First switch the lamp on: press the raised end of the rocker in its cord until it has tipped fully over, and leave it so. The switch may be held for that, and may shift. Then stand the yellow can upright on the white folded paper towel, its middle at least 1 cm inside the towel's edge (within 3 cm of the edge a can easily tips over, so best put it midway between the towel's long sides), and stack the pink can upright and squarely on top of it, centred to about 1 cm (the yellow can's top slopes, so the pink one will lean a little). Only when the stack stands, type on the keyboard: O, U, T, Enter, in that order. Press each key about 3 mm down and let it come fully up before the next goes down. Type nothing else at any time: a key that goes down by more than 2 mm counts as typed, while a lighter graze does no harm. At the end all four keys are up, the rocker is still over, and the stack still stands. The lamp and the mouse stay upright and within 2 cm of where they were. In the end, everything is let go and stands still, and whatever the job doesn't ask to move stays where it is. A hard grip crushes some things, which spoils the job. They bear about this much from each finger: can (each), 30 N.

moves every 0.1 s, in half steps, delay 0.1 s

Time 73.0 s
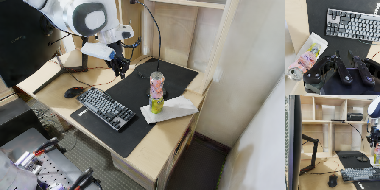C541 R471603397511599505418506557020e399485310

R453572504472512501481
R467554511479510501490
R466556517479510501500
R466560517478510502500
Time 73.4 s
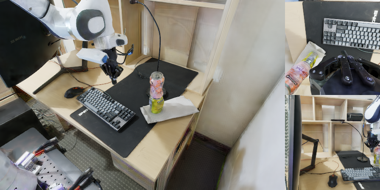C541 R464612397508599493420511559001e405486314

R458570517475510502500
R468556517481508500500
R468560517478508499500
R467566516476510499500
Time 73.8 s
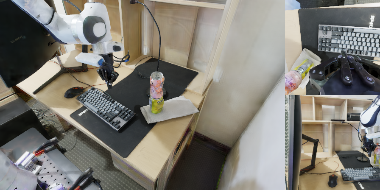C541 R456621398504598480422516560001e414490320

R460574518474510500500
R471560518480508498500
R482564516483508496500
R493564511485508495500
